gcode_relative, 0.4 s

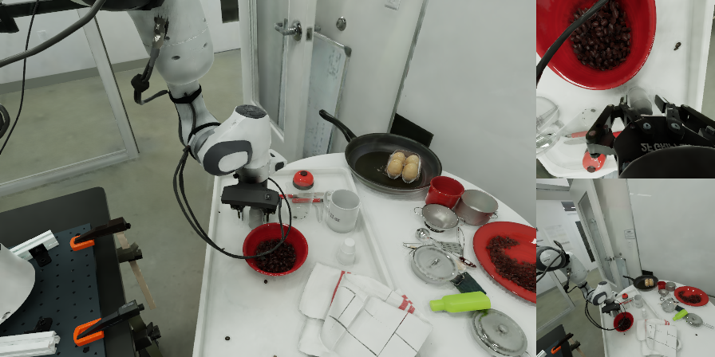R 529 121 29, -1 0 -100, -81 58 1, 59. Camera 280 -451 710, 35 68 -65, 89 -46 0

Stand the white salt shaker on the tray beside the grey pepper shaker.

G91 G1 X0.6 Y0.1 Z0.4 A0.0 B-0.3 C0.0 S67.8
